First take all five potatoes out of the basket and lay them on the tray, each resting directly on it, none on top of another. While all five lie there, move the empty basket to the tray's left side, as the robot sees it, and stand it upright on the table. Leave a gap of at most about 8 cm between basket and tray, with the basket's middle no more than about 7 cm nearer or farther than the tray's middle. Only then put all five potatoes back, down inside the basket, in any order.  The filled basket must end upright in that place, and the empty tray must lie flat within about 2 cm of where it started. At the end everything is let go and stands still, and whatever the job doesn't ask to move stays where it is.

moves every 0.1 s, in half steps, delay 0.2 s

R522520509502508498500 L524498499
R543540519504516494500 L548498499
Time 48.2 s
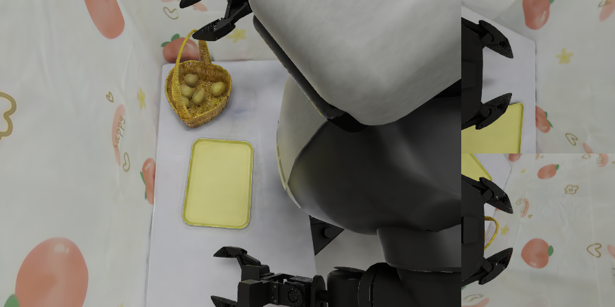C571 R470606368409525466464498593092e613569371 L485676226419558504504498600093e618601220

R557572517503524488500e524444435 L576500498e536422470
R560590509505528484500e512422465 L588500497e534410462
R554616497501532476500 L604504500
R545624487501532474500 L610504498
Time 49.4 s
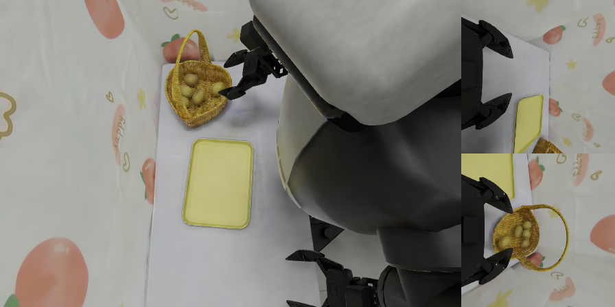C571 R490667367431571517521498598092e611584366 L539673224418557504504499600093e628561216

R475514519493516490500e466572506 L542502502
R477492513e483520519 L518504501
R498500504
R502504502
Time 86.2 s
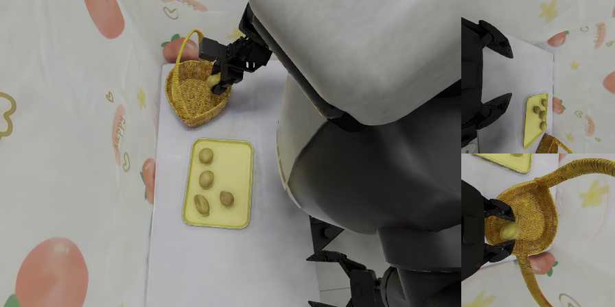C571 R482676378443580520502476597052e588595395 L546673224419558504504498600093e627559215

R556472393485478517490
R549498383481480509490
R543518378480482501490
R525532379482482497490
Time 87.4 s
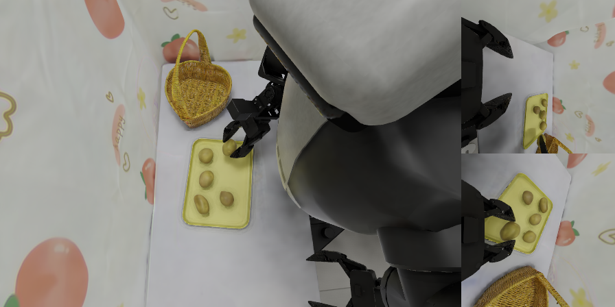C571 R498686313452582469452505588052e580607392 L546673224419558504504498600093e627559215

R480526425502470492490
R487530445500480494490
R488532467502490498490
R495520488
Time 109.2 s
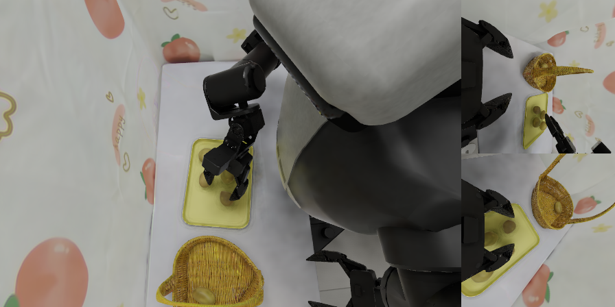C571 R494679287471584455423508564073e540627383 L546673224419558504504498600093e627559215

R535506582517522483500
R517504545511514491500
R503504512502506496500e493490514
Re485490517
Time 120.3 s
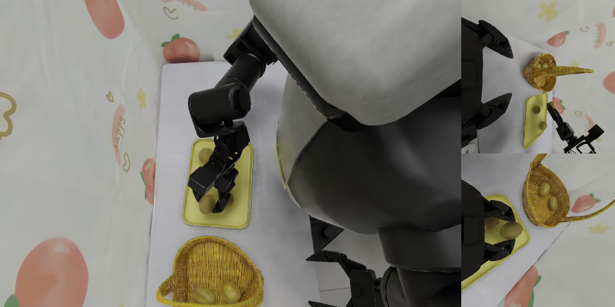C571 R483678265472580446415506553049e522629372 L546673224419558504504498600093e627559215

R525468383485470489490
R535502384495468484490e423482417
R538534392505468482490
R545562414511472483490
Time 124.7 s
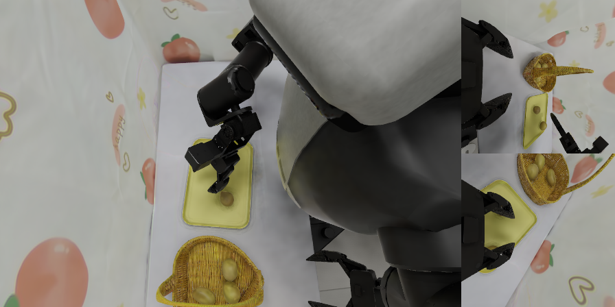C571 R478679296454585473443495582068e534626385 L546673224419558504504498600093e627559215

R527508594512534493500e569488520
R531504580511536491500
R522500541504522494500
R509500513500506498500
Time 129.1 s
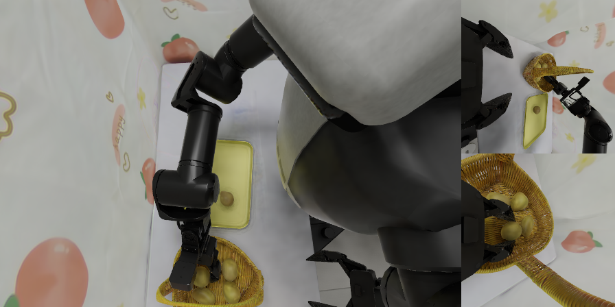C571 R479695220498580439402509516052e493618336 L546673224419558504504498600093e627559215

hold
R500498498500498500514
R500498498500498500511
R500500500500500500510
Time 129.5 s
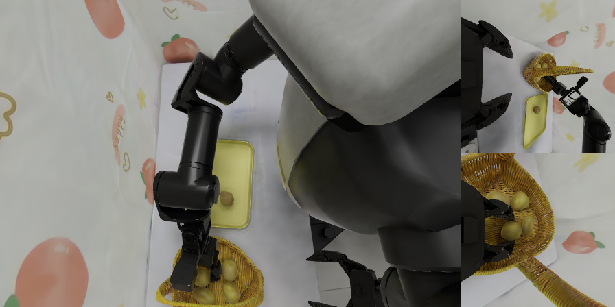C571 R480695220498580439402510515052e493618336 L546673224419558504504498600093e627559215

hold
hold
hold
hold
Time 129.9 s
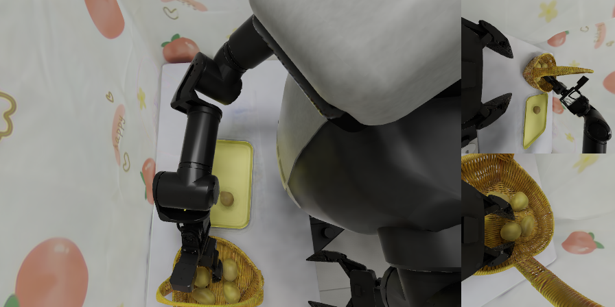C571 R479695220498579439402509515062e492618337 L546673224419558504504498600093e627559215

R505474516500502500500
R508448533502504502500
R511426545500510502500
R517420553498514502500
R528430578498518502500
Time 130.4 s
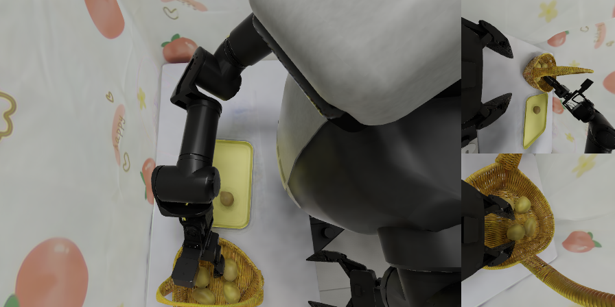C571 R481687226495581441402508519062e494619343 L546673224419558504504498600093e627559215

R535436596498520500500
R540464612500520498508
R535482616502522498508
R535508622508518496506e554504601
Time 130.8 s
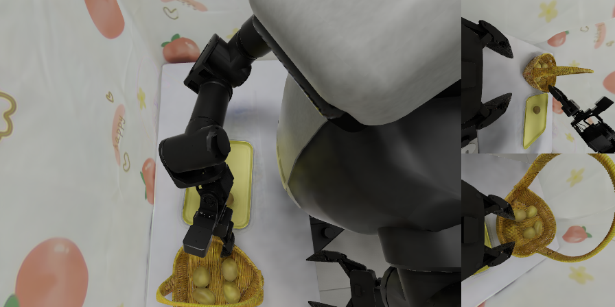C571 R488675248485581443406507534066e503624360 L546673224419558504504498600093e627559215

R533516620508516496500e546488603
R525524622512514499500
R533526616516512495500
R529518596516510495500
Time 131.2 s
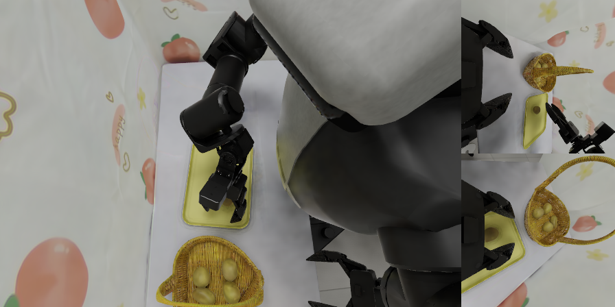C571 R494678269481585450410506543069e512624376 L546673224419558504504498600093e627559215

R523512581514506495500
R511504545506504496500
R501502514
hold
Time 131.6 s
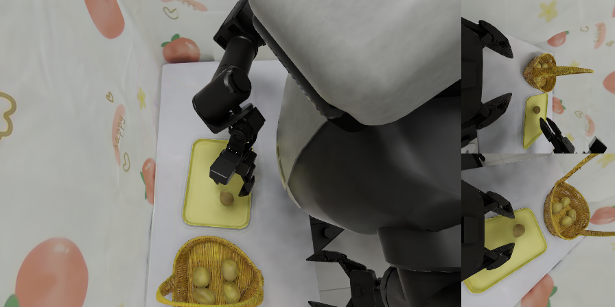C571 R498681285482589459413504548069e517622386 L546673224419558504504498600093e627559215

Re492496502
Re492494502
hold
hold
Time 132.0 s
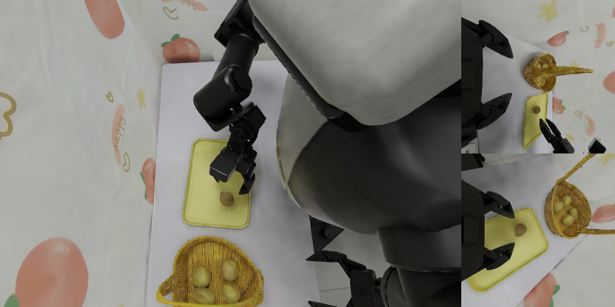C571 R498681285482589459413505549069e517621387 L546673224419558504504498600093e627559215

hold
R491526489500496502500
R483552479
R488566473500496502500
R496568468
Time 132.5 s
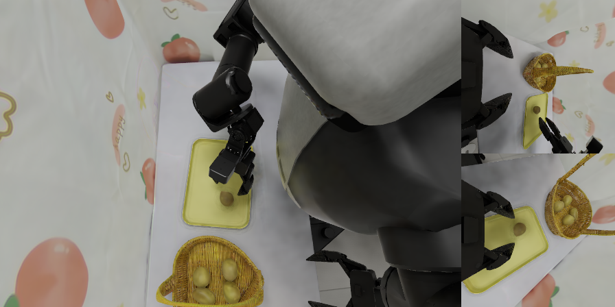C571 R496688283481589458412503547069e517622385 L546673224419558504504498600093e627559215

R501558474
R501544480
R499520488500500500463
R500500494500500500463
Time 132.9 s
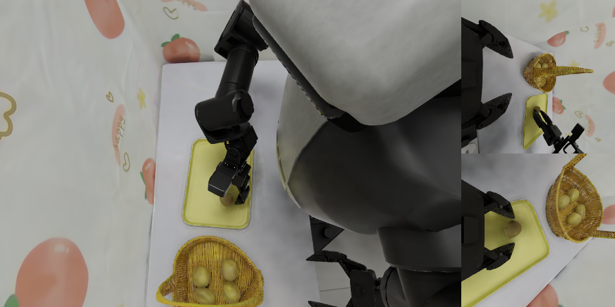C571 R495698278482589458411503546067e517624382 L546673224419558504504498600093e627559215

R498494496498500500469
R496496498498500500482
R494498500500500500482
R496498500500500502482
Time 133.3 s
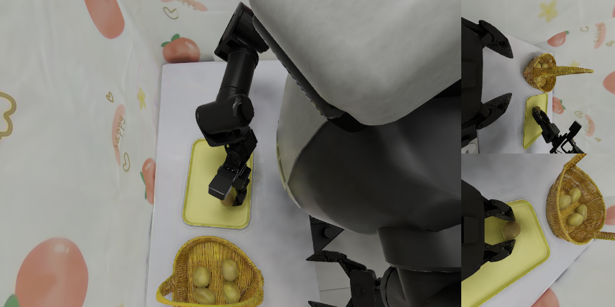C571 R496698278483589458411504546051e516624381 L546673224419558504504498600093e627559215

R496498498
R498498498
hold
hold
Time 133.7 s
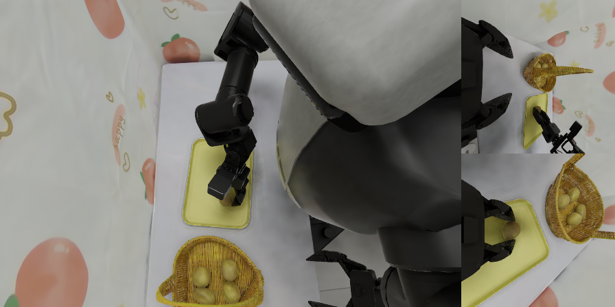C571 R495698277482589457411504546051e516624381 L546673224419558504504498600093e627559215

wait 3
R493478480496492500490
R484458461494484502490
R472434436490474505490
R468422426488468505490
R465416418488468505490
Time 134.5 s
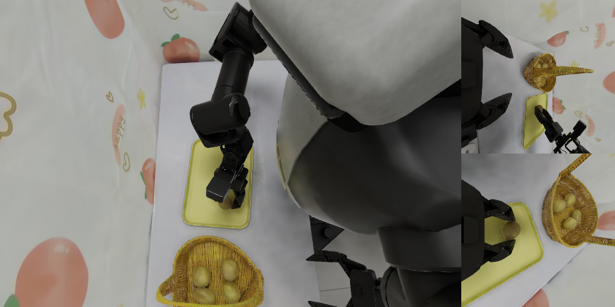C571 R494691271486587453407505536051e510622377 L546673224419558504504498600093e627559215

R465416416488468505490
R467428406492466502490
R464444402498466502490
R466484396504470502490
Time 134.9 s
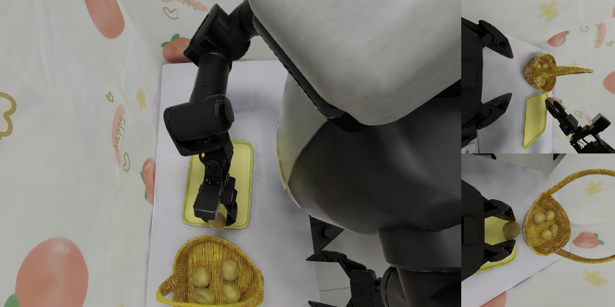C571 R488675252500583444401506509051e493615362 L546673224419558504504498600093e627559215

R472520396508474502490
R486560423512476501490
R491578447514476501490
R495586478512482501490
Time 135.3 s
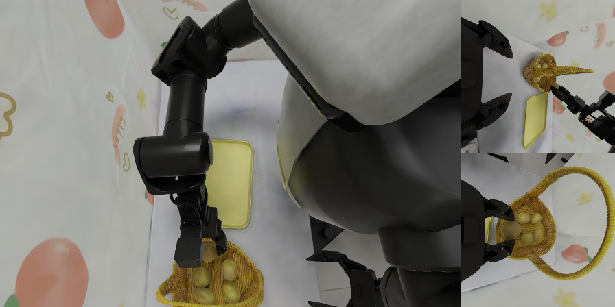C571 R484680233510585449401506490051e483608345 L546673224419558504504498600093e627559215

R499574488508488502490
R502562498506492502490
R504546494
R502524498
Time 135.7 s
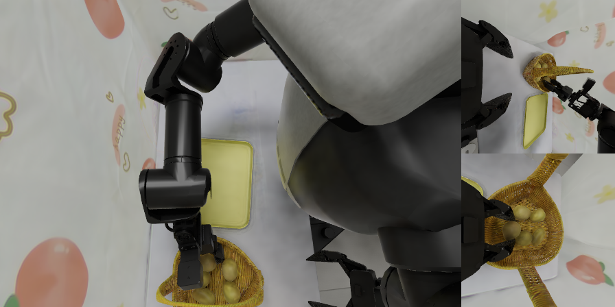C571 R484692230513588453402506483051e482606336 L546673224419558504504498600093e627559215

R504510500
hold
hold
hold
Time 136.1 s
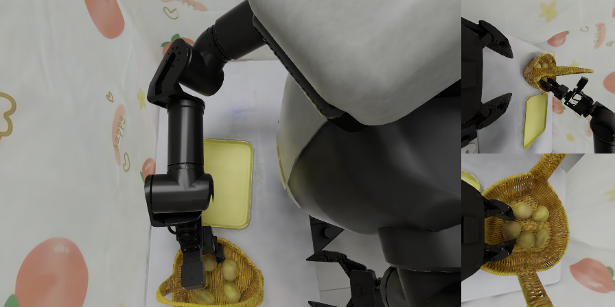C571 R484696230513588454402506482051e483607334 L546673224419558504504498600093e627559215

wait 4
R500500500500500498514
R500500500500500500511
R500500500500500500509
hold
hold
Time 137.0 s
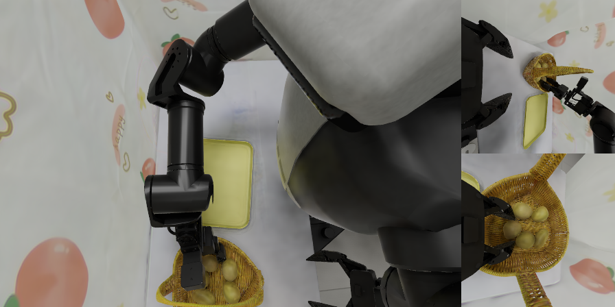C571 R484695230514588454402506482060e483607335 L546673224419558504504498600093e627559215

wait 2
R498466504498506500500
R496434506494512500500
R499404522484522501500
R506396542478530503500
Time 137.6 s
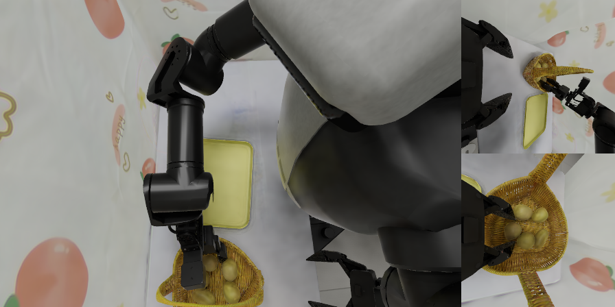C571 R484690231512587452401506486061e483608340 L546673224419558504504498600093e627559215

R516410569476524503520
R517424579476514503520
R511446579482510505525
R510454565484510507516e546508599
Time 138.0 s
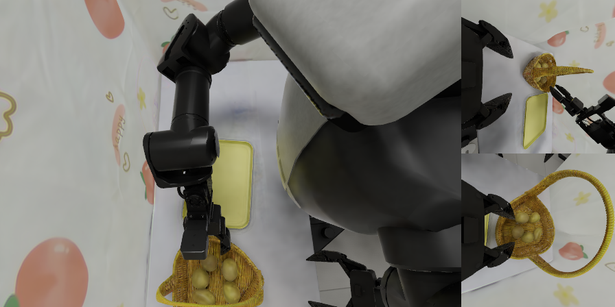C571 R486672243501579438400503502074e487612359 L546673224419558504504498600093e627559215

R508474537490506503509e535510554
R503492512
hold
hold
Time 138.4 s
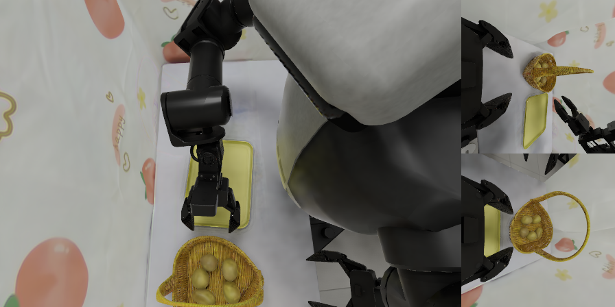C571 R487666251496574433400500506090e493613373 L546673224419558504504498600093e627559215

hold
hold
hold
hold
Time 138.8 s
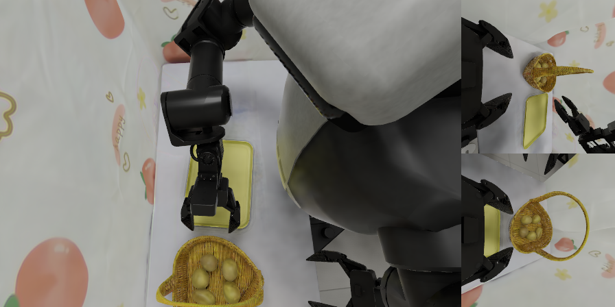C571 R487666251496574433400500506090e493613373 L546673224419558504504498600093e627559215

hold
hold
hold
hold
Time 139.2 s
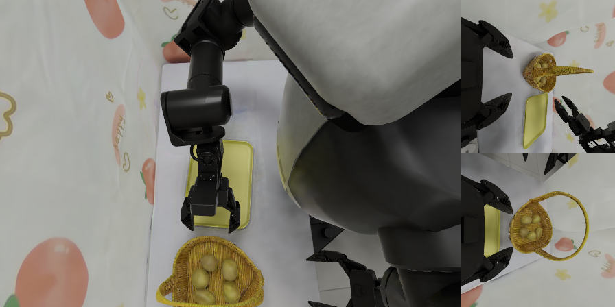C571 R487666251496574433400500506090e493613373 L546673224419558504504498600093e627559215

hold
hold
hold
hold
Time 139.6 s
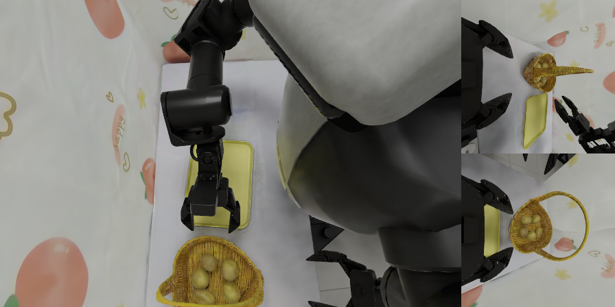C571 R487666251496574433400500506090e493613373 L546673224419558504504498600093e627559215

done
